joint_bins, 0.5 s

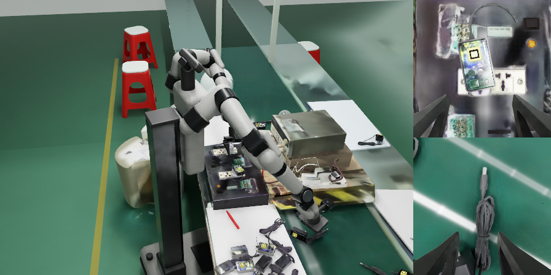R joints -40 75 -73 -68 65 11 -24, 384 -526 53, 37 9 -92, 24 -97 0, 39. L joints -72 34 -100 -128 41 39 -12, 235 -74 172, -13 -46 -88, -96 26 0, 64. Torso joints 705. Base. Camera -473 -1369 1277, 33 76 -56, 92 -39 0

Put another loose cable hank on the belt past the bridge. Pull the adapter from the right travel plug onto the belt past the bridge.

128 128 128 128 128 128 128 113 132 123 127 132 128 128 131 184 128 128 128 128
